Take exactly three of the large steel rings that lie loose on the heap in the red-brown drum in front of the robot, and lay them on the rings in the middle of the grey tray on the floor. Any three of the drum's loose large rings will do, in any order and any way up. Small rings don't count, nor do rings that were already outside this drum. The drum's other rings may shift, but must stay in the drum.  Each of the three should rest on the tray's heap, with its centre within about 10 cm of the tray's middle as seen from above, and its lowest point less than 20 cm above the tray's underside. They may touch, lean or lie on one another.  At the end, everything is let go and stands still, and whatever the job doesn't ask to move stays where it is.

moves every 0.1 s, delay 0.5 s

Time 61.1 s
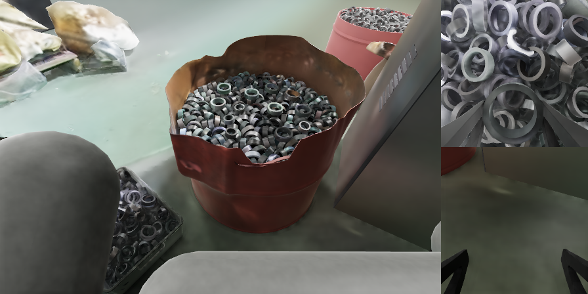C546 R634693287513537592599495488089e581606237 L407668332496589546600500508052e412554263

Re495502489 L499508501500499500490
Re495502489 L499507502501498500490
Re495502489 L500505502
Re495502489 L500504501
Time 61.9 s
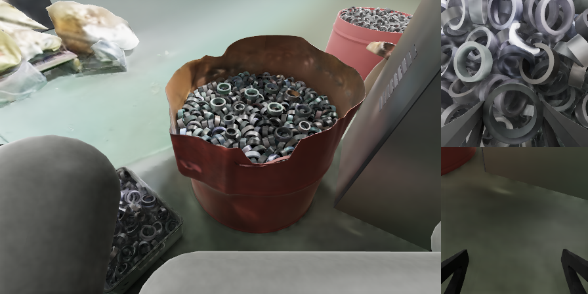C546 R634693287513537592599495488089e581606237 L407675332495588546599500511052e414560263

Re495502489 L498500502
Re495502489
Re495502489
Re495502489
L500504500
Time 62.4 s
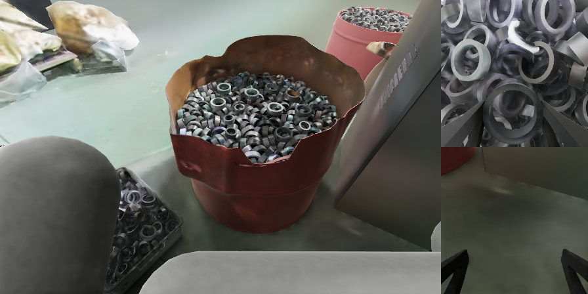C546 R634693287513537592599495488089e581606237 L407675332495588547599500512052e414561264

L500506500
L501508500
Re495502489 L502508500
Re495502489 L502508500
Re495502489 L502507500
Re495502489 L502508501
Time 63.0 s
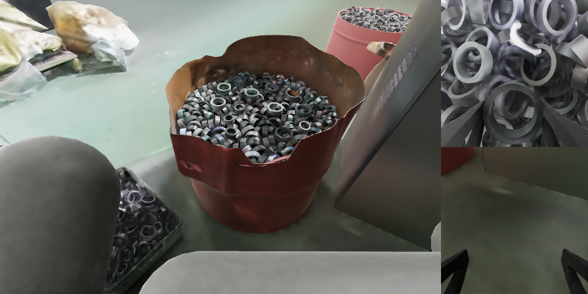C546 R634693287513537592599495488089e581606237 L406676332494588547599501512052e415562264

Re495502489 L502508501
Re495502489 L502508500
Re495502489 L503508500
Re495502489 L502508500
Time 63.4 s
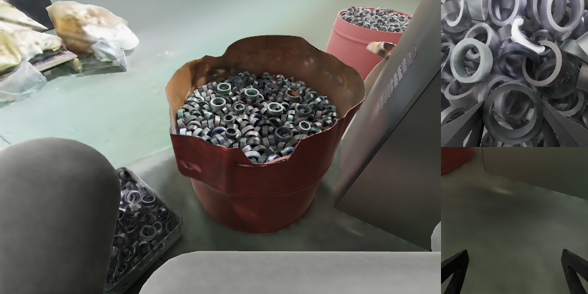C546 R634693287513537592599495488089e581606237 L406679332493588547599501512052e416564264

Re495502489 L503508501
Re495502489 L502508500
Re495502489 L503508500
Re495502489 L502508500
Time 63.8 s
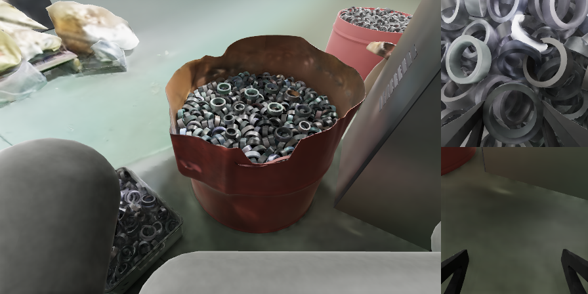C546 R634693287513537592599495488089e581606237 L406681332493588547599501512052e417567264

Re495502489 L503509500
L500500500500500500490
L500500500
L500499502
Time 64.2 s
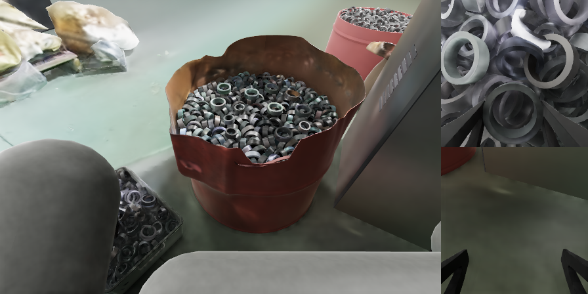C546 R634693287513537592599495488089e581606237 L406684333493588547599501512052e418569265

hold
L500502499
L500501499500500500514
L501502498500500500513
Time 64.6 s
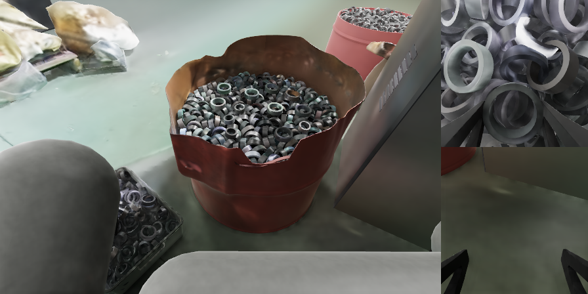C546 R634693287513537592599495488089e581606237 L405684334493587548599502512052e418570265

L500501498500500500511
Re497502493 L500501499
Re497502493
Re497502493
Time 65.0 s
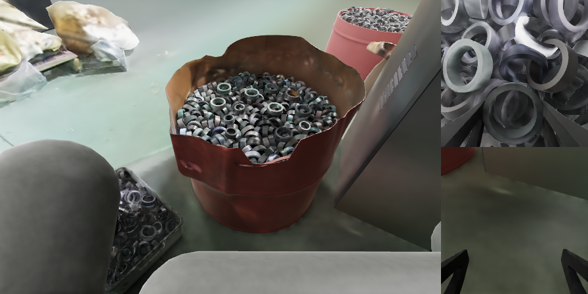C546 R634693287513537592599495488089e581606237 L405684334493587548599502512053e418570265

Re497502493
Re495502490 L500491500
Re495502489 L500481500
Re495502489 L497468499
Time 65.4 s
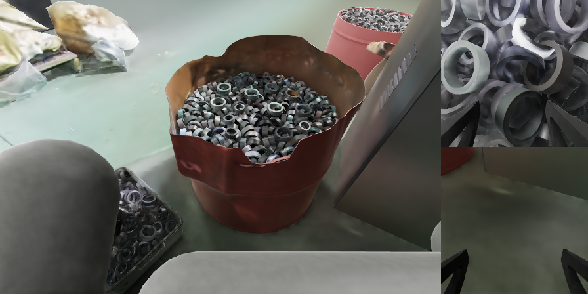C546 R634693287513537592599495488089e581606237 L406684334493587548599501512063e418570265

Re495502489 L494458502
Re495502489 L493453503
Re495502489 L494454501
Re495502489 L495464498
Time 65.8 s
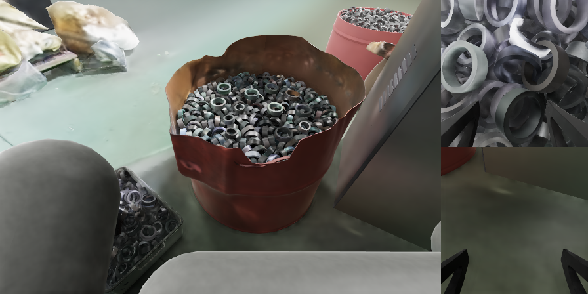C546 R634693287513537592599495488089e581606237 L407681334494587548599500512064e417566264

Re495502489 L496472499
Re495502489 L497486498
Re495502489 L498496498
Re495502489 L500501498
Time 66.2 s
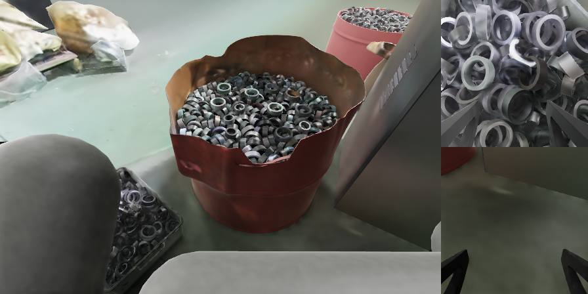C546 R634693287513537592599495488089e581606237 L407664335494587549599500511064e412554263

Re495502489 L500501498
Re495502489 L501502497
Re495502489 L500502497
Re495502489
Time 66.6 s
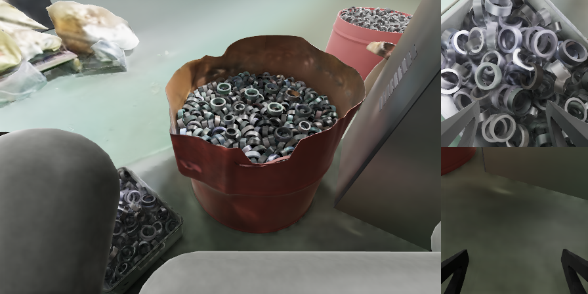C546 R634693287513537592599495488089e581606237 L405656336493586550599501511064e410546261

Re495502489
Re495502489
Re495502489
Re495502489
Re495502489
Re495502489
